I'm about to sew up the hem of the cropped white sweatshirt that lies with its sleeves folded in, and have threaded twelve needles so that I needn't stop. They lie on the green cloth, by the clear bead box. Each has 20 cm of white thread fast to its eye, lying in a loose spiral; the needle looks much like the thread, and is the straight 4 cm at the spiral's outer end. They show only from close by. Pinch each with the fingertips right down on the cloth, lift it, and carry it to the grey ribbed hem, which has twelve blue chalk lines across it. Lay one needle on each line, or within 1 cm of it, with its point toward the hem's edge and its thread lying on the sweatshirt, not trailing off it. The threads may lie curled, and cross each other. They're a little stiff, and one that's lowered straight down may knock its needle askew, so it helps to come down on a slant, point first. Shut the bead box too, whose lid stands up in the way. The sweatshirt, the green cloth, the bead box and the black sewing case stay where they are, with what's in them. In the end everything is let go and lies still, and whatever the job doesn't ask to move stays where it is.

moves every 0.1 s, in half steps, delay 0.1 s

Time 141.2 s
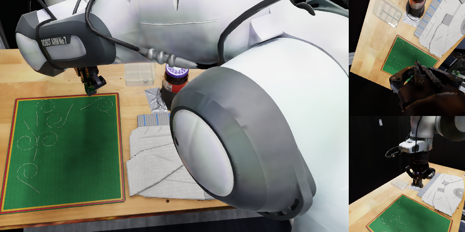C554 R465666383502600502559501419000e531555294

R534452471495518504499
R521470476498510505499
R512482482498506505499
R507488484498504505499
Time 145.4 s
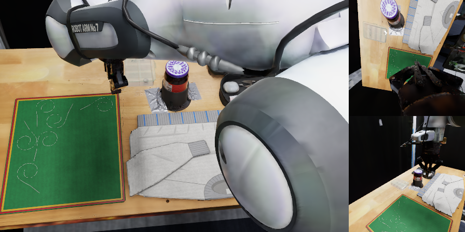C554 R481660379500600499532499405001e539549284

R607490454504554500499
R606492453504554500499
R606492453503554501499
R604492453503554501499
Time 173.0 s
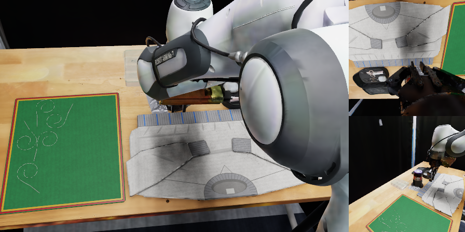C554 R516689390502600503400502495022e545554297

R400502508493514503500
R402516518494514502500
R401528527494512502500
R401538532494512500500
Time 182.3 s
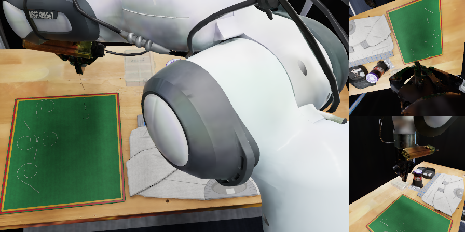C554 R457665398502600502401501515000e525565304

R519462468
R512474476
R507480480
R504482483
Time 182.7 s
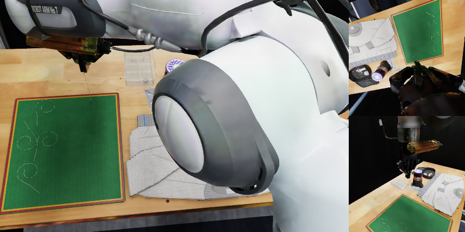C554 R460661395502600501401502514000e527562301

R501482487
R501480487
R502482488
R503486490
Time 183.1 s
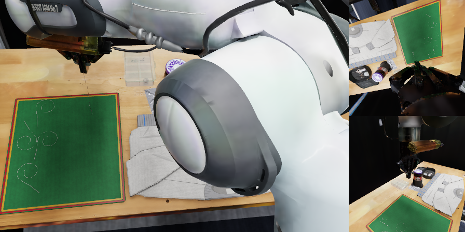C554 R460660394501600500401501514000e527561301

R502494495
hold
hold
R499504503
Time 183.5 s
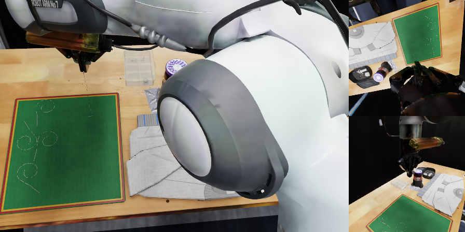C554 R460658393501600499401501514000e528560300

R497502503
R497502503
R497502503
R497502503
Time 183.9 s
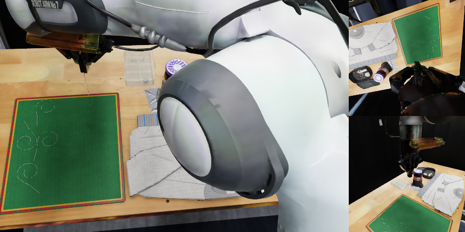C554 R460658393501600499401501514000e528560300

R497502503
R497502503
R497502503
R497502503
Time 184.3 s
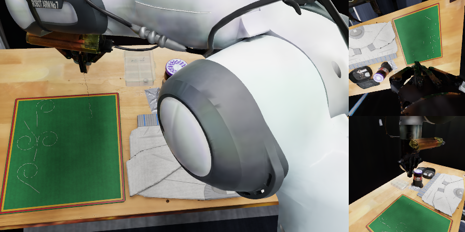C554 R460658393501600499401501514000e528560300

R497502503
R497502503
R497502503
R497502503
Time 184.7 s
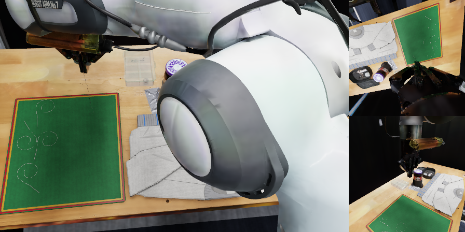C554 R460659393501600499401501514000e528560300

R497500503
R498500505
R498498505
R498498505
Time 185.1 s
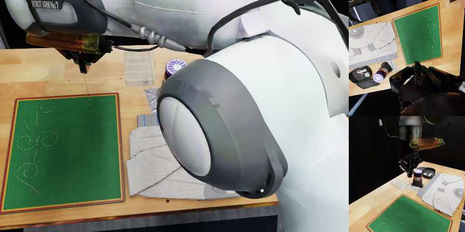C554 R460659393501600499401501514000e528560300

hold
hold
hold
hold
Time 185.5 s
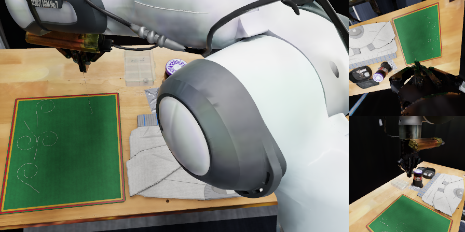C554 R460659394501600499401501514000e528561300

R520500490
R539500480500496500499
R564500465
R584498451500494500499
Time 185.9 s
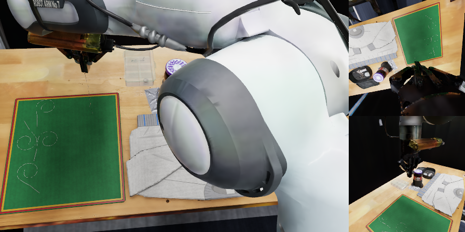C554 R461659394501600499401501513000e529560300

R596492439503492501500
R602490433503492501499
R604488427503492501499
R604490425503492501499
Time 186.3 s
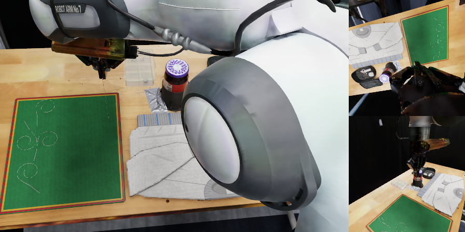C554 R473660389502600499401502510000e534555294

R604492425503492501500
R602492428503494501500
R602492428503494503499
R603492430503494503499
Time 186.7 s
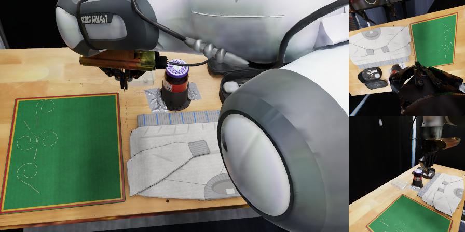C554 R486659382502600498400502506000e540549286

R603492430503492503500
R601494431503492503499
R599494430503492503499
R599494430503494503499
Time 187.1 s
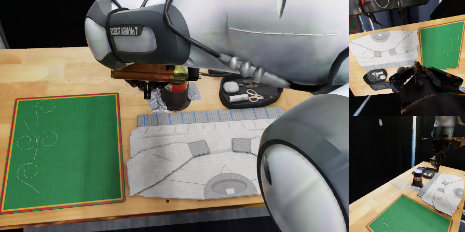C554 R499659375502600498400502503000e545545277

R597494430503494503499
R598494432505492502499
R598500438505492502499
R598508443505492502500
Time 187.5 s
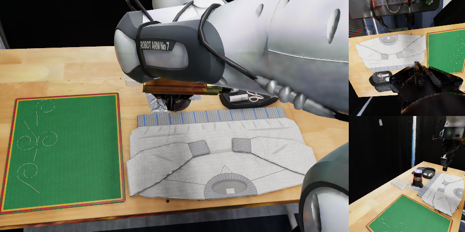C554 R513659368502600498400502499000e549543268

R589528464508490503499
R581544482510490503499
R561560507510490503500
R545570525509490501499
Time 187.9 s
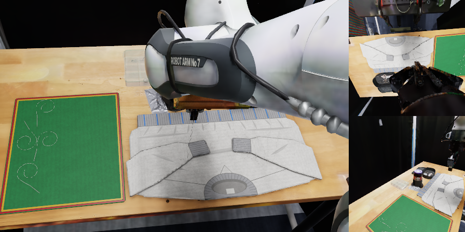C554 R526664365501600501400501495000e552542264

R529576540509490501500
R522582549508492499499
R520584554508492499499
R520584559508494499499
